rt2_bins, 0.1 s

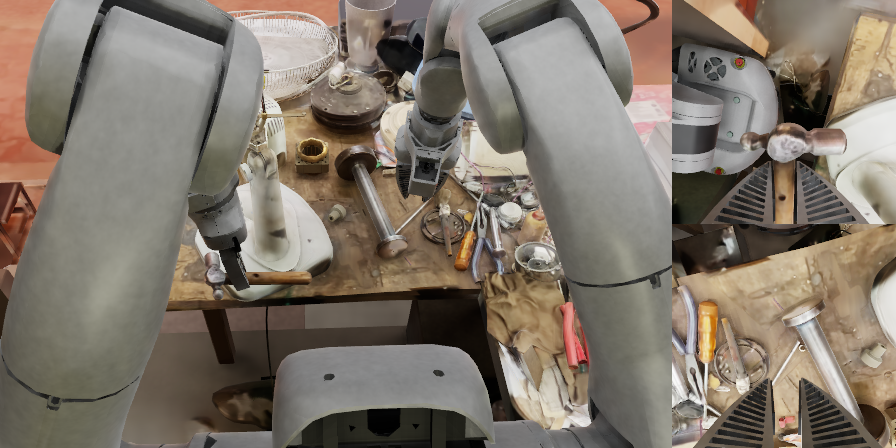R 578 -148 130, 25 -2 -97, 24 97 4, 25. L 382 150 162, -4 -13 -99, 97 23 -7, 19. Camera -121 36 868, 65 -4 -76, -4 -100 1

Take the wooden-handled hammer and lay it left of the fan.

0 132 129 122 128 131 113 204 128 128 128 128 128 128 255
